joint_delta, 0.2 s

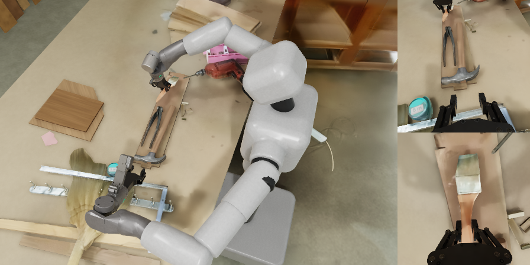R joints 102 10 -142 -51 -136 -29 -67, 547 -231 65, -1 -28 -96, -100 4 0, 18. L joints -81 69 94 -76 -58 -6 -74, 441 249 158, 7 -84 -53, -100 -7 -2, 39. Camera 46 644 1210, 19 -51 -84, -94 -34 0

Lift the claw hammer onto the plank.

R471476485535491486496482 L500500500500500500500501
